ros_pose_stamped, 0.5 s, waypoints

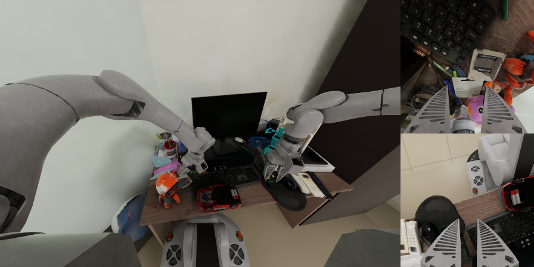R 230 -329 148, 0 0 -100, 20 98 0, 39. L 366 123 61, 27 35 -90, -71 70 6, 83. Base. Camera -117 25 645, 84 0 -54, -1 -100 -1
right_pose: {position: {x: 0.2302, y: -0.3295, z: 0.1484}, orientation: {x: -0.100, y: -0.995, z: 0.001, w: 0.001}}
right_gripper: {position: 0.0385}
left_pose: {position: {x: 0.3656, y: 0.1234, z: 0.0612}, orientation: {x: -0.368, y: 0.901, z: 0.114, w: 0.198}}
left_gripper: {position: 0.0835}
base: {forward: 0.0000, left: 0.0000, turn_left: 0.000}

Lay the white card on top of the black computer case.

right_pose: {position: {x: 0.2304, y: -0.3295, z: 0.1485}, orientation: {x: -0.100, y: -0.995, z: 0.001, w: 0.001}}
right_gripper: {position: 0.0400}
left_pose: {position: {x: 0.3669, y: 0.1270, z: 0.0529}, orientation: {x: -0.366, y: 0.902, z: 0.124, w: 0.194}}
left_gripper: {position: 0.0831}
